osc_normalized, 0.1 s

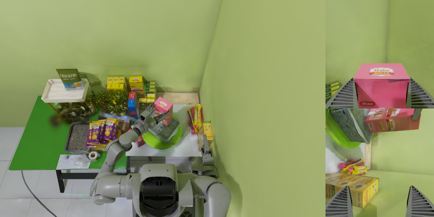R 294 -254 308, 94 1 -34, 34 2 94, 119. L 505 8 376, 80 -54 -26, -56 -83 0, 105. Camera -127 -32 1422, 51 2 -86, 1 -100 -2

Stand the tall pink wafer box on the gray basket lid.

[0.000, 0.000, 0.000, 0.000, 0.000, 0.000, -0.98, 0.000, -0.001, -0.011, -0.003, 0.001, -0.002, -0.07]
